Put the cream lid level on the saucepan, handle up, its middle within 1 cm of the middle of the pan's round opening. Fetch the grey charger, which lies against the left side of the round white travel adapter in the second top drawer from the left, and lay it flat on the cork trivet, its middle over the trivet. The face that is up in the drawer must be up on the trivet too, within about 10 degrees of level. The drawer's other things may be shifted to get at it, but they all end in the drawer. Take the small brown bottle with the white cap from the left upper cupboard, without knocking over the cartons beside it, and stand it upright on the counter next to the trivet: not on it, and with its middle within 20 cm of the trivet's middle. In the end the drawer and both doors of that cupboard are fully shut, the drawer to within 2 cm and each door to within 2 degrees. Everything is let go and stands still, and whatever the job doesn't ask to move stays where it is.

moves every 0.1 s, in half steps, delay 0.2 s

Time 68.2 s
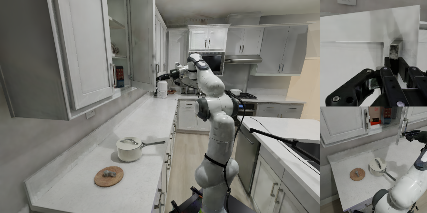C516 R490526529405525481519501402015e570553432

R506502494499500494490
R506502494
R506502494
R506502494
R506502494
R506502494499500494537
R506502494499500494537
R506502494499500494536
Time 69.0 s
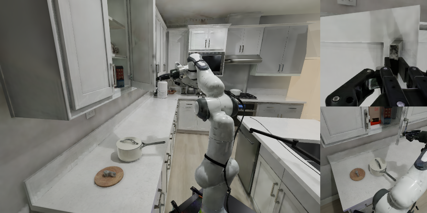C516 R490526529405525481520501402015e570553432

R502504504499502494527
R497508508498504496518
R495510508497502498508
R495508508
R493506507
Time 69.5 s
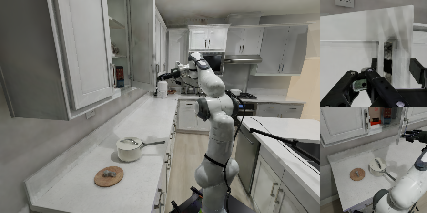C516 R491526527406527480521501402052e571553432

R493504507
R494504506
R495500504
R496498502
R496496502
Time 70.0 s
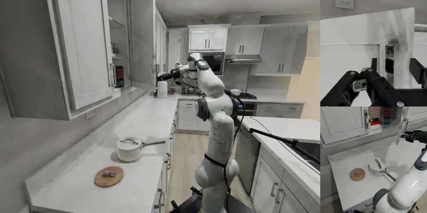C516 R491527528406528480521500402052e570553433

R526488507
R556478512
R573470477501512494500
R580466439500520488500
R560468392500526481500
R541470356500532481500
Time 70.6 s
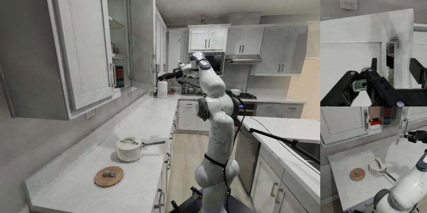C516 R497525529406529484516500401052e572553430

R508476333500534481500
R482486324500536481500
R441490341498532480500
R409494366497528479500
R378496401495524478500
